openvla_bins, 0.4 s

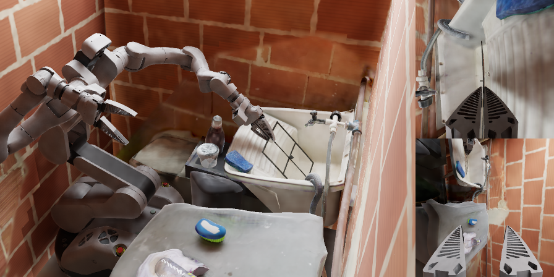R -256 -32 1457, 87 48 -8, 32 -69 -65, 119. L 278 3 1938, 68 72 15, -63 47 62, 4. Camera 1088, 0 -83 -56

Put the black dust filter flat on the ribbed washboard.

128 128 128 128 128 128 253 86 69 118 117 148 109 0
